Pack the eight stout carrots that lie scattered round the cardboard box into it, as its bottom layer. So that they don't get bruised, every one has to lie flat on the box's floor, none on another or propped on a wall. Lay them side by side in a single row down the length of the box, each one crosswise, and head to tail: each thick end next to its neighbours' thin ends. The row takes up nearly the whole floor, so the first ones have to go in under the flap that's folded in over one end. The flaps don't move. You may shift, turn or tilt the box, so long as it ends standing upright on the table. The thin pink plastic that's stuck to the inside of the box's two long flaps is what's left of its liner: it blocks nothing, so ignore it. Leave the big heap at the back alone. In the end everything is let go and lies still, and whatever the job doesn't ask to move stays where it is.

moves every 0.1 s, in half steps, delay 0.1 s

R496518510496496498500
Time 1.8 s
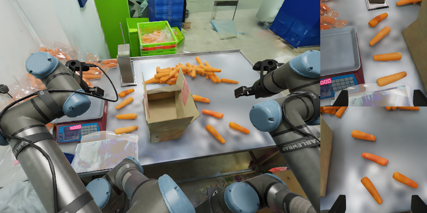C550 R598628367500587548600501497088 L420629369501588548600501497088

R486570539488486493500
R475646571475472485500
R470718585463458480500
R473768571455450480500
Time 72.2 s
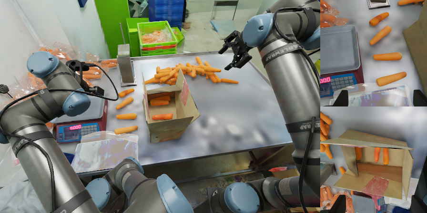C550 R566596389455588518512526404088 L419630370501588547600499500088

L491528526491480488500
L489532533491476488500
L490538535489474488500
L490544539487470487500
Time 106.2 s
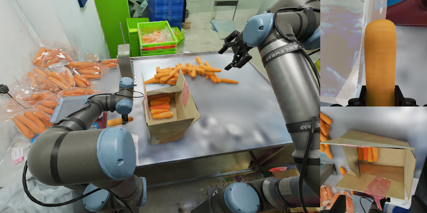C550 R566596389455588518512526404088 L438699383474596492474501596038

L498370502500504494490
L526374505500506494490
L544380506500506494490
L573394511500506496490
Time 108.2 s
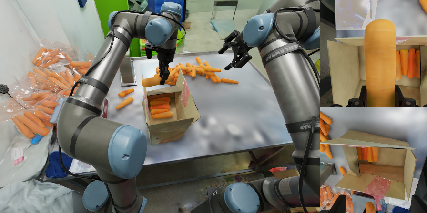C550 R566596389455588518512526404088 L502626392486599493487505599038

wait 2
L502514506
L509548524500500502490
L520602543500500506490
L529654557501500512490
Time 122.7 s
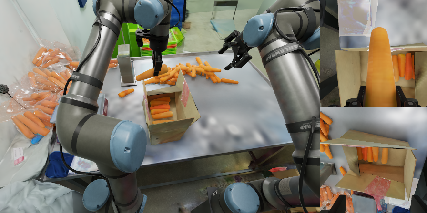C550 R566596389455588518512526404088 L495613392486599493487505599042

L546678554492502510490
L556728548491504512490
L559764527489504515490
L554786500489506517490
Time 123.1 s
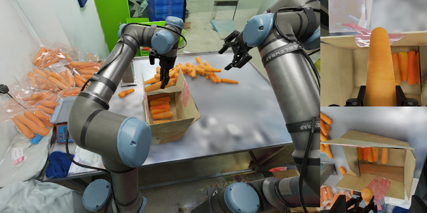C550 R566596389455588518512526404088 L503646400480597489489509599042

L543792468489506519490
L525778441491506516490
L512750421493506516490
L500708416495504514490
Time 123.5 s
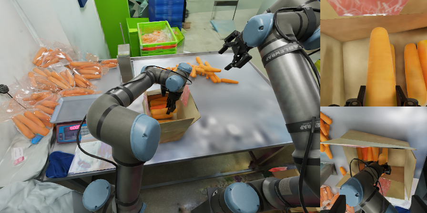C550 R566596389455588518512526404088 L510698393469594483491515599042

L493656424495504512490
L492596448496502506490
L495542476
L498512496
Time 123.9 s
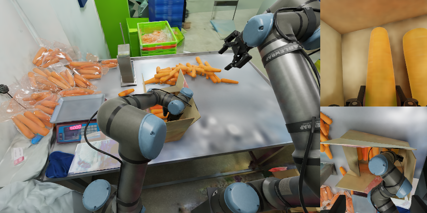C550 R566596389455588518512526404088 L510724381463591482493517598042

hold
hold
hold
hold
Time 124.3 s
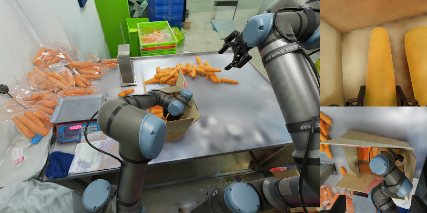C550 R566596389455588518512526404088 L510725381463591482493517598042

L500512500
L500524500
L500526498
L500514500500500502514
L500504500500500500506
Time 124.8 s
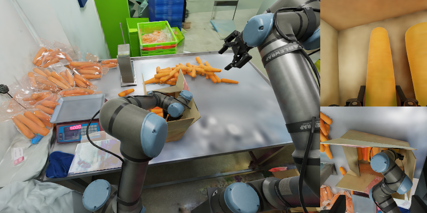C550 R566596389455588518512526404088 L510728381463591482492517598042

L500500500500500500506
hold
hold
hold
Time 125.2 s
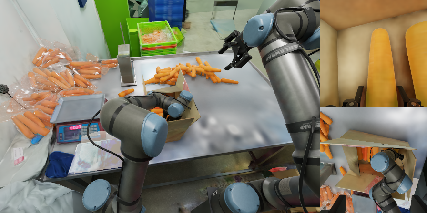C550 R566596389455588518512526404088 L509729381463591482492517598048

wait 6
L500484502
L500466504
L500432510
L501412512
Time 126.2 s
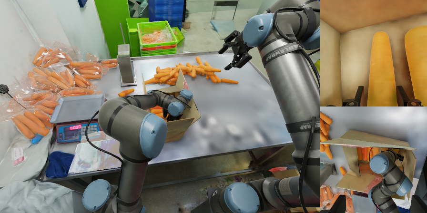C550 R566596389455588518512526404088 L509725381463591481492517598048

L500390510
L500384506
L498378504
L500380504504500500500
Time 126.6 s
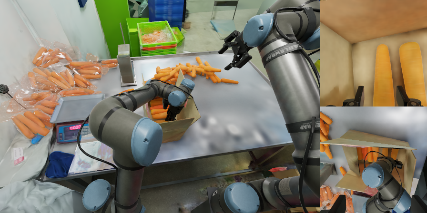C550 R566596389455588518512526404088 L509705382463591481492517598048

L500382500510498496500
L502382496518494491500
L503382484521494487500
L503384474523492487500
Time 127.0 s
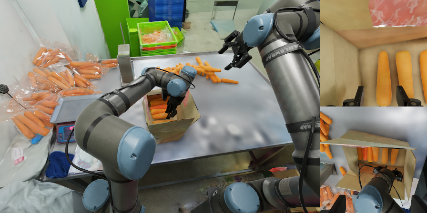C550 R566596389455588518512526404088 L509683382466593487491510599048

L504390456524494489500
L505398444522492489500
L507408430522494489500
L506414422521492487500
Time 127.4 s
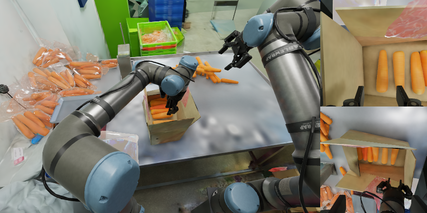C550 R566596389455588518512526404088 L510663374474596500486497599048

L506428418522494489500
L506436422520494489500
L505456440516496491500
L504468456512496493500
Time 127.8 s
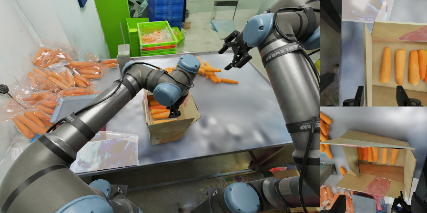C550 R566596389455588518512526404088 L511650359481597511481485597048

L503486480506498498500
L502494492
hold
hold
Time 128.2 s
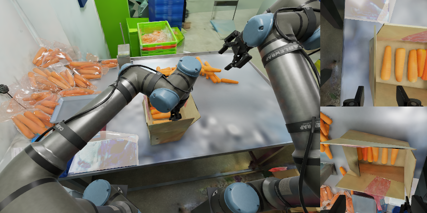C550 R566596389455588518512526404088 L511647355482597514480482596048

hold
L500512502
L500524504
L500534504
L500534504
L500534504
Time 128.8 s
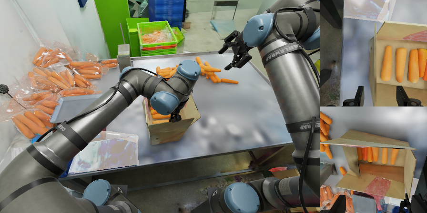C550 R566596389455588518512526404088 L511651356482597515480482596048

L498532504
L498532504
L498534504
L500522502
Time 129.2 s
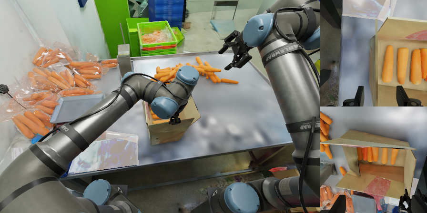C550 R566596389455588518512526404088 L511657356482597515480482596048

L500522502
L500526502
L498534504
L498534504
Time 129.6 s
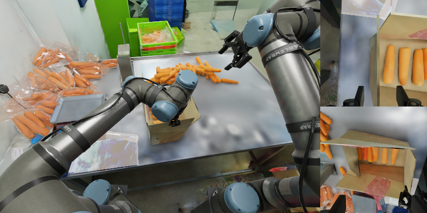C550 R566596389455588518512526404088 L511662356482597515480482596048

L498532504
L500534504
L498534504
L498534504
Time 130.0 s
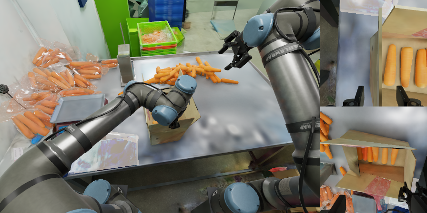C550 R566596389455588518512526404088 L511668357482597515480482596048

L498522502
L500510502500500500460
L500502500500500500460
L500502500500500500460
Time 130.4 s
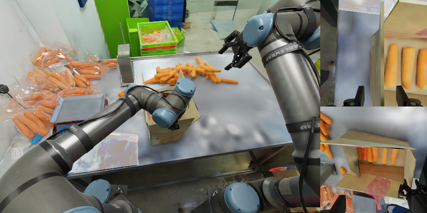C550 R566596389455588518512526404088 L511671357482597515480482596040

L500500500500500500468
L500500500500500500483
L500500500500500500493
L500500500500500500495
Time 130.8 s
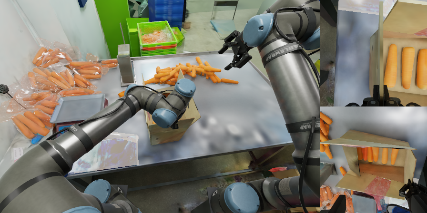C550 R566596389455588518512526404088 L511671357482597515480482596006

L500500500500500500495
L500500500500500500495
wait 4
L498486508496500498495
L497472514492500498495
L494444534484500497495
L492426544480500495495
L489410563474500493495
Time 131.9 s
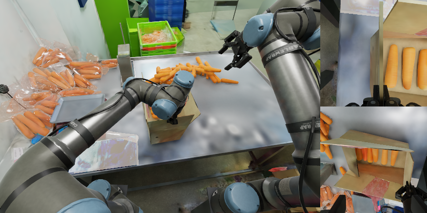C550 R566596389455588518512526404088 L510665361483598508480489597006

L487406567474500493495
L485406577472500493495
L484410579472500493495
L484418581472500493495
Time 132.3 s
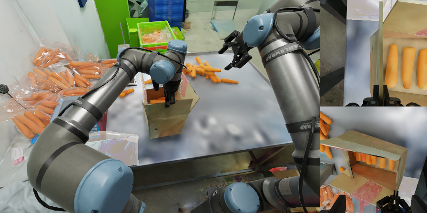C550 R566596389455588518512526404088 L508648374487599490480507598006

L484424581474500495495
L487440569478500495495
L489452559482500497495
L492468540488500497495
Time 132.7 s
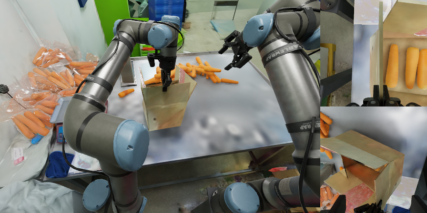C550 R566596389455588518512526404088 L505635387490596475480523595006

L494476534490500498495
L495486520494500498495
L497488516
L498492508
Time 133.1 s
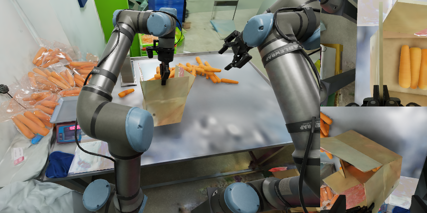C550 R566596389455588518512526404088 L504631393491595469481529594006

L498492508498500498495
L498496504
L500496502
L500498500
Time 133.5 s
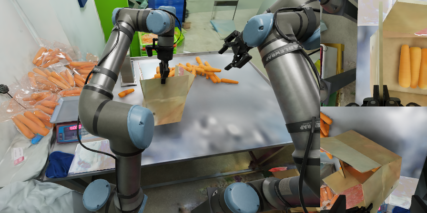C550 R566596389455588518512526404088 L504631394492594468481530593006

hold
L502504490502500500495
L505510480506500502495
L505514474508500502495
L507514474508500502495
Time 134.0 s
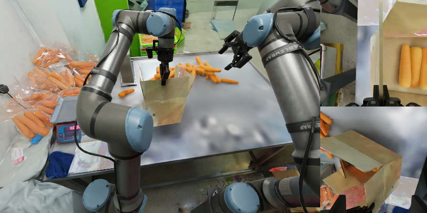C550 R566596389455588518512526404088 L504632392492595469481529594006

L505514474508500502495
L507514472508500502495
L507514472508500502495
L505510474506500502495
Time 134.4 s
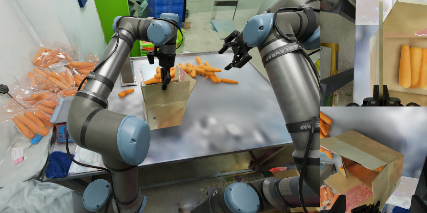C550 R566596389455588518512526404088 L505635387491596474480524595006

L505510474506500502495
L505512474506500502495
L507516474508500502495
L507514474508500502495
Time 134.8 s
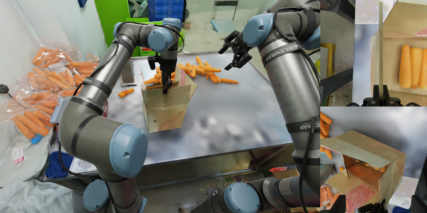C550 R566596389455588518512526404088 L506638383490597477480521596006

L507514474508500502495
L507514472508500500495
L505514472508500500495
L505512476506500500495
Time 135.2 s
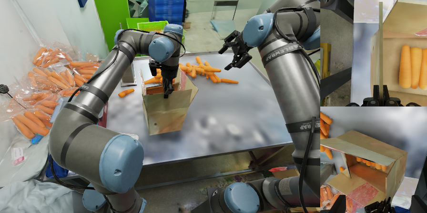C550 R566596389455588518512526404088 L507641378489598482480516597006

L505514478506500502495
L505516476508500502495
L505518474508500502495
L505518476508500502495
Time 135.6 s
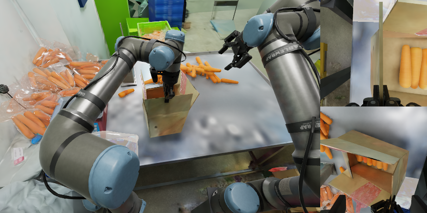C550 R566596389455588518512526404088 L508645374488598486479512597006

L507518476508500502495
L507518476508500502495
L507516476508500502495
L505514478506502502495
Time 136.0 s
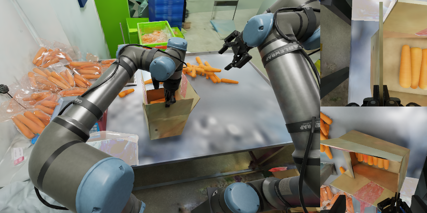C550 R566596389455588518512526404088 L509648369487599490479507598006

L503516480508502502495
L503520482508500502495
L503524482510500502495
L505524484510500502495
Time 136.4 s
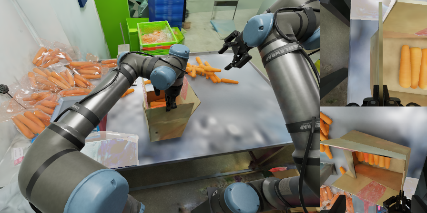C550 R566596389455588518512526404088 L509652366486599494480503598006

L503524484510500502495
L505524484508500502495
L503524482508500502495
L503522486508500502495
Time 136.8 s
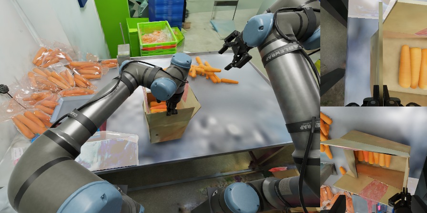C550 R566596389455588518512526404088 L510657362485599500480497598006

L501522488508500502495
L502524490508500502495
L502528490510500502495
L502528490510500502495
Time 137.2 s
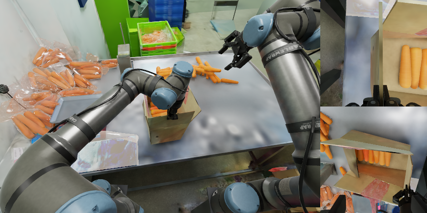C550 R566596389455588518512526404088 L511662360484599504480493598006

L502528490510500502495
L504528490510500502495
L504528490510500502495
L502524492508500502495
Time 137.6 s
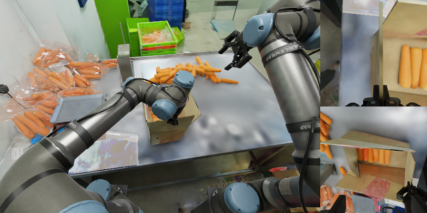C550 R566596389455588518512526404088 L511667358483598510480487597006

L502518494506500502495
L502514496506500502495
L502508498504500500530
L500502500502500500530
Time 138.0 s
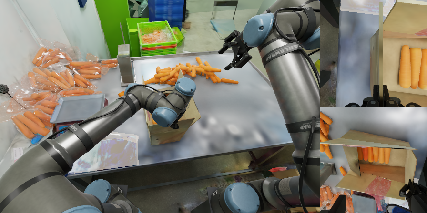C550 R566596389455588518512526404088 L511671357482597514480483596006

L500500500500500500530
L500500500500500500518
L500500500500500500506
hold
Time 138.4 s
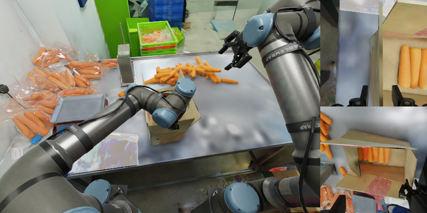C550 R566596389455588518512526404088 L511671357482597514480482596036

hold
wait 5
L500470494500500500533
L501440488500500500533
L503416484502500500533
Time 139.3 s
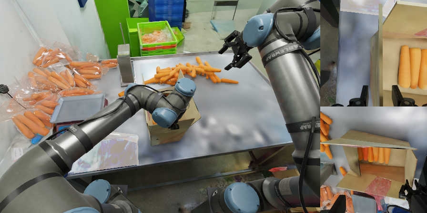C550 R566596389455588518512526404088 L511668356482597514480483596042

L503418484502500500521
L466422494500498500509
L432428503498494502500
L406430510496492502500
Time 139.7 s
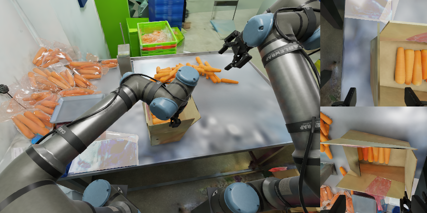C550 R566596389455588518512526404088 L508654354482597514479482596068

L406430510498492504500
L404430512498494504500
L406432512498494504500
L406430512496494502500
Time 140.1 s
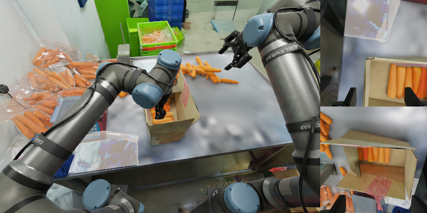C550 R566596389455588518512526404088 L491641356479597511475484595068

L406430510496492502500
L406430510498492504500
L406432510498492504500
L406432510498494504500
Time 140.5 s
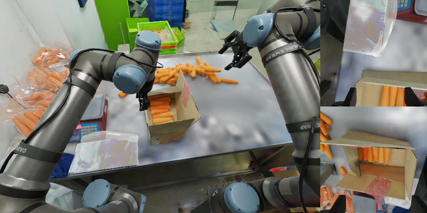C550 R566596389455588518512526404088 L474629358477597508471485595068

L406432510496492502500
L440456507
L474480503
hold
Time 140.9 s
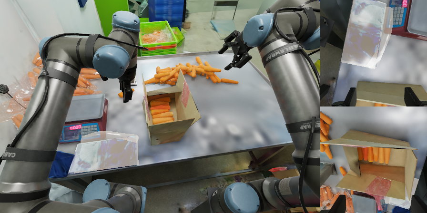C550 R566596389455588518512526404088 L460618360475597506467486594068

hold
L500500508
L499500528
L497502562500498502500
L494506596498494504500
L492516627496492504500
